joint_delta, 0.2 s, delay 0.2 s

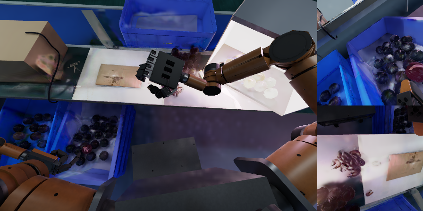R joints 1 76 131 75 -63 -70 -23, 533 74 207, 22 35 -91, -80 -47 -37, 35, tips -97 -78 145, -95 -112 145, -69 -128 147, -38 -90 42, -19 -109 35. L joints -16 -33 -137 79 -134 -115 11, 284 629 -111, 60 -12 -79, -13 -99 5, 86, tips -95 66 155, -127 155 155, -105 176 150, -36 90 43, -18 109 35. Torso joints 361. Base. Head 20 45. Camera 186 69 742, 37 -6 -93, -14 -99 1

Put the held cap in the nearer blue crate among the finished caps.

done
